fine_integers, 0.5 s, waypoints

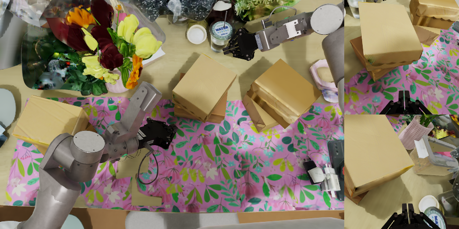R 557 -179 113, 15 80 -58, 86 19 48, 2. L 350 7 111, 28 -74 -61, -83 -51 24, 2. Camera 118 49 823, 36 -6 -93, -16 -99 0
55654,-17900,11251,-13505,-21366,-12132,203,34974,683,11077,21381,-10379,8475,166

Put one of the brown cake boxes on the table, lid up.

55534,-17981,9780,-12880,-22458,-11334,152,35638,-308,10400,21473,-11240,8444,100
